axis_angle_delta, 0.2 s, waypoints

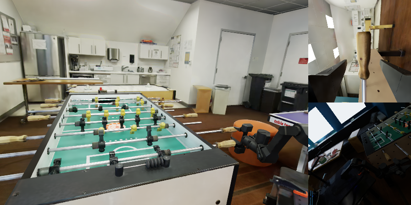R 433 -465 74, 84 -54 8, 9 0 -100, 66. Camera 254 598 478, 59 -77 -24, -78 -62 6

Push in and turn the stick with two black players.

position: 1.3 -3.4 0.0; rotation: -0.61 -0.79 0.00 13.3; gripper: 6.6
